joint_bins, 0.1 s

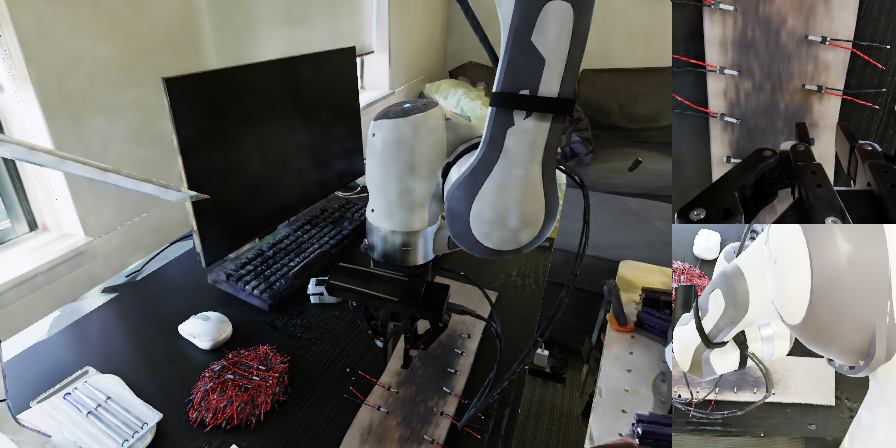R joints 16 16 4 -154 -6 171 109, 375 149 43, 1 2 -100, 99 13 2, 25. Camera 158 611 497, 50 -75 -44, -84 -54 -5

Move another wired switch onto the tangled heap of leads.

125 128 131 129 124 128 116 73
